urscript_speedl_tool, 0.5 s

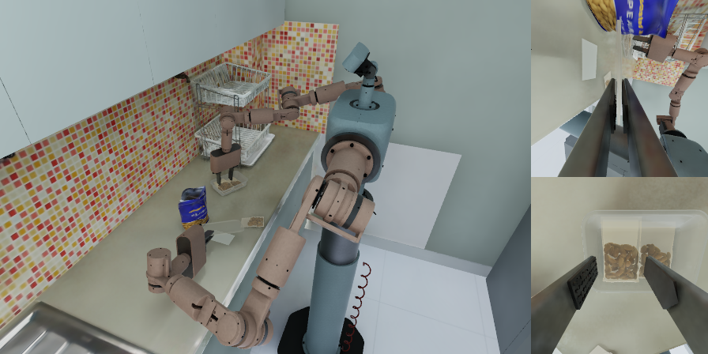R -197 885 1272, -12 98 15, 78 1 62, 58. L -202 822 837, 25 33 91, -3 -94 34, 5. Camera 951, 0 56 83, 100 0 0

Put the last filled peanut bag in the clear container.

speedl(in_tool([-0.113, -0.081, -0.035, 0.14, 0.08, -0.45]), a=5) # right
rq_move(78) # right
speedl(in_tool([0.000, 0.000, 0.000, 0.00, 0.00, 0.00]), a=5) # left
rq_move(255) # left
